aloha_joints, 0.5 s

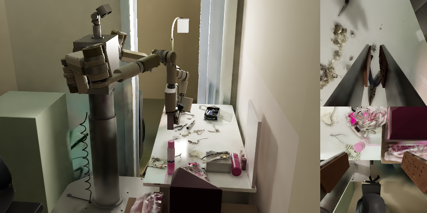R joints 11 35 -113 -81 -95 -121, 423 -359 293, 1 0 -100, 0 -100 0, 83. L joints 21 50 -97 -90 69 63, 416 212 57, -16 -30 -94, -89 45 0, 12. Camera 523 -1775 890, -10 93 -34, 99 11 0
[0.366, 0.875, -1.699, -1.574, 1.208, 1.093, 0.14, 0.185, 0.615, -1.970, -1.418, -1.662, -2.117, 0.99]

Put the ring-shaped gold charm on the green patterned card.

[0.381, 0.879, -1.697, -1.560, 1.196, 1.096, 0.15, 0.185, 0.615, -1.970, -1.418, -1.662, -2.117, 1.00]
